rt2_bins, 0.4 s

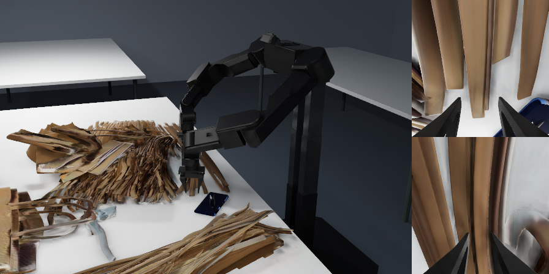R 373 -243 27, 2 12 -99, 99 -13 0, 27. L 480 135 17, 3 11 -99, -93 36 1, 46. Camera 982 1691 839, -32 -88 -34, -94 34 0

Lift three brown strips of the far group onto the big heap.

0 128 128 128 128 128 128 186 128 128 123 128 128 128 139
